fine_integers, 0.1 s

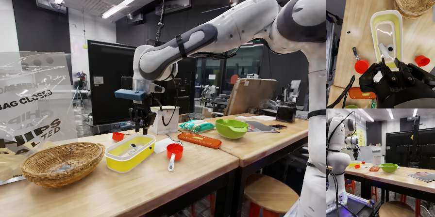R 535 289 110, 1 4 -100, 94 33 2, 43. Camera -25 579 323, 80 -58 -18, -58 -81 3
53488,28938,11018,-18141,-25500,-581,4251

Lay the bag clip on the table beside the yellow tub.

53573,30300,11223,-18560,-25404,5,4269
